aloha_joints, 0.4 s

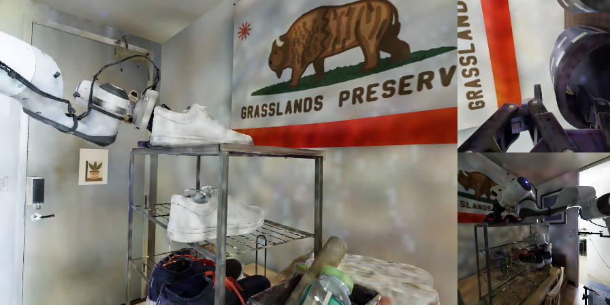R joints 15 18 20 -76 -75 143 -12, 750 364 703, 97 -2 -26, -25 9 -96, 42. Camera 276 -504 605, 64 76 2, 76 -64 3
[0.259, 0.323, 0.355, -1.324, -1.311, 2.503, -0.204, 0.47]

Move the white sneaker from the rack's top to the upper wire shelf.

[0.255, 0.028, 0.348, -1.614, -1.185, 2.433, 0.035, 0.43]
